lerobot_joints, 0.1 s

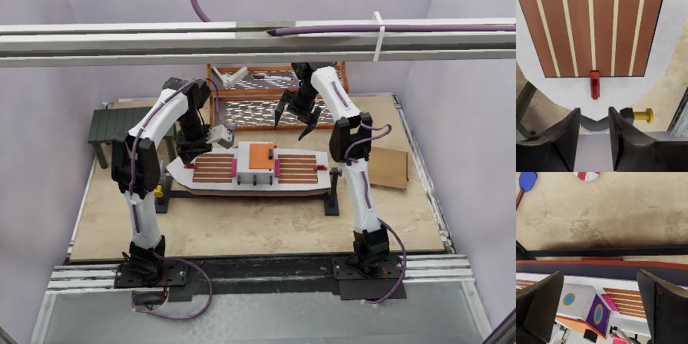R joints 18 135 144 -90 -14 41, 413 -106 168, 8 28 -96, -36 -89 -29, 82. L joints -22 99 98 -86 7 70, 291 201 185, -1 -12 -99, -100 6 0, 30. Camera -638 29 1172, 66 -2 -75, -4 -100 0
{"right_j1.pos": 17.9, "right_j2.pos": 134.9, "right_j3.pos": 144.4, "right_j4.pos": -89.6, "right_j5.pos": -13.8, "right_j6.pos": 41.3, "right_grip.pos": 94, "left_j1.pos": -22.4, "left_j2.pos": 98.8, "left_j3.pos": 97.6, "left_j4.pos": -85.9, "left_j5.pos": 6.7, "left_j6.pos": 69.8, "left_grip.pos": 34}

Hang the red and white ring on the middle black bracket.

{"right_j1.pos": 17.4, "right_j2.pos": 140.7, "right_j3.pos": 148.6, "right_j4.pos": -87.8, "right_j5.pos": -15.3, "right_j6.pos": 56.7, "right_grip.pos": 94, "left_j1.pos": -22.4, "left_j2.pos": 98.8, "left_j3.pos": 97.6, "left_j4.pos": -85.9, "left_j5.pos": 6.7, "left_j6.pos": 69.8, "left_grip.pos": 35}
